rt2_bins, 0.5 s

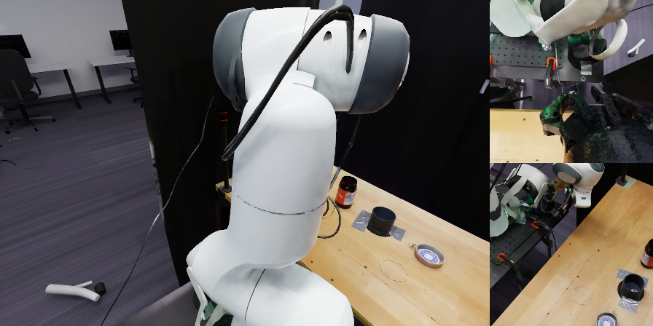R 223 245 74, -41 -5 -91, -9 100 -1, 38. Camera -148 -168 722, 47 71 -53, 83 -55 0

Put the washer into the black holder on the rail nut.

0 116 129 112 128 128 128 146
